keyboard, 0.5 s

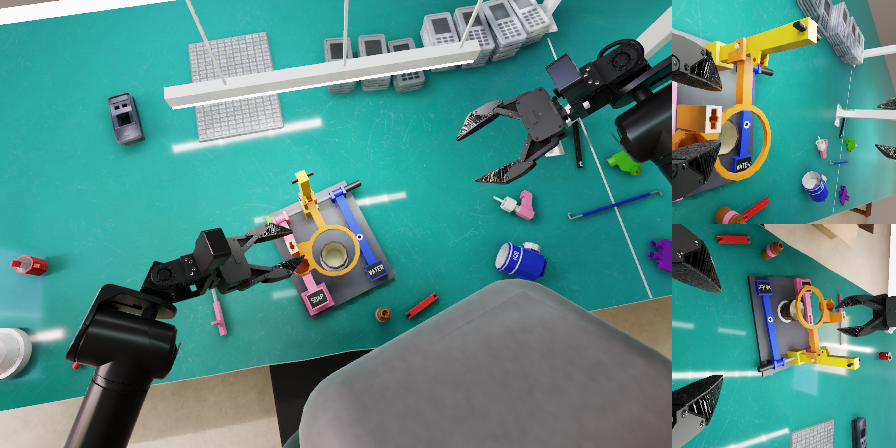R 238 640 301, -70 68 -23, -31 0 95, 82. L -81 725 162, 77 51 38, 45 -1 -89, 49. Camera 861, 0 96 27, 100 0 0

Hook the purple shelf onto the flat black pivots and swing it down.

R> x1 L> a29 r17 s13
